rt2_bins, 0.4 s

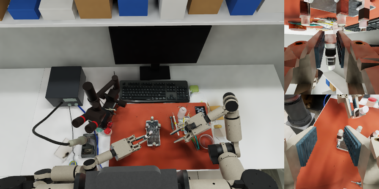R 275 -207 185, -27 73 -62, 94 34 0, 36. L 292 -50 99, 45 -82 -36, 87 49 -1, 16. Camera 7 -23 1190, 45 -2 -89, -3 -100 1

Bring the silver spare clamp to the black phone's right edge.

0 128 128 128 128 128 128 138 117 113 131 122 125 120 255
